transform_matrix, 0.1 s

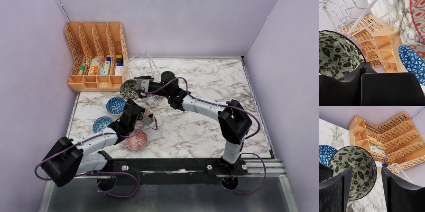R 346 154 266, 28 96 -6, 75 -18 64, 51. L 319 186 155, 91 -13 -39, -33 32 -89, 3. Camera -168 42 961, 49 -1 -87, -1 -100 0
right matrix: -0.601 0.750 0.276 0.346 0.220 -0.177 0.959 0.154 0.768 0.637 -0.058 0.266; gripper: 0.051
left matrix: -0.242 -0.328 0.913 0.319 -0.937 0.323 -0.132 0.186 -0.252 -0.888 -0.386 0.155; gripper: 0.003

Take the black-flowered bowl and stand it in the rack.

right gripper: 0.050
left gripper: 0.000
